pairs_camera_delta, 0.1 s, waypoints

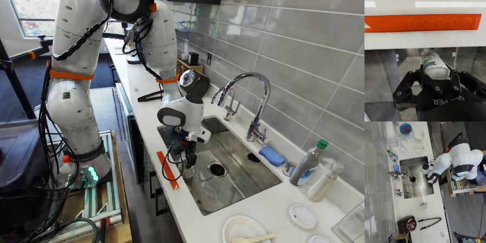R 18 192 865, -8 81 58, -37 -56 74, 69. Camera 803, 6 -82 -57

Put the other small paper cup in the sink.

position x=+10 y=+20 z=+11 rotation rx=-0.5 ry=+0.5 rz=-1.2 grip=-1
